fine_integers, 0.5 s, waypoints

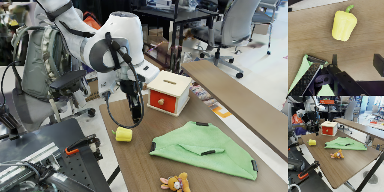R 501 143 92, 4 -2 -100, 27 96 -1, 64. Camera 265 -365 579, 39 71 -59, 88 -48 0
50093,14252,9172,4230,30705,-187,6414

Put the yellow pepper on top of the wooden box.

46123,13878,10378,7439,30491,108,7252
